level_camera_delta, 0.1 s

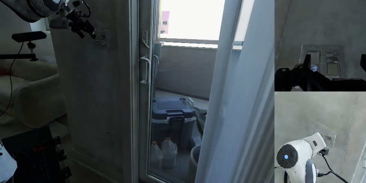R -268 85 929, 35 77 54, -85 1 53, 88. Camera 521, 0 41 91, 100 1 0

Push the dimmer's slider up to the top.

R497500501501499501500
